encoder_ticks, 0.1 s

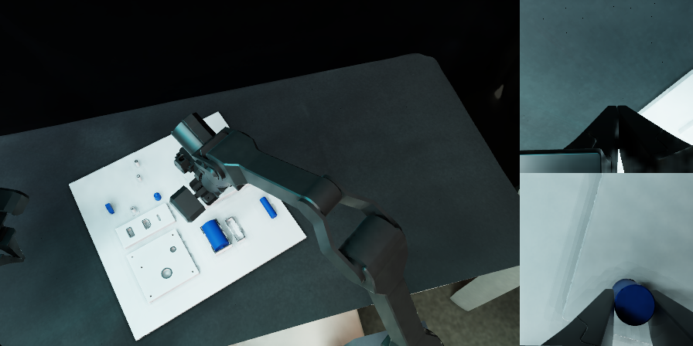R joints 33 124 96 -41 0 0, 418 24 50, 30 20 -93, 54 -84 -1, 13. L joints 25 114 101 -86 9 -36, 321 370 129, -6 -21 -98, 89 -46 4, 0. Camera 20 -1 807, 47 -10 -88, -23 -97 -2
2427,3460,3143,1584,2043,2052,13,2334,3340,3198,1068,2153,1633,0

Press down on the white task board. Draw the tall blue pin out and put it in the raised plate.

2427,3462,3141,1589,2044,2052,0,2334,3340,3198,1068,2153,1633,0
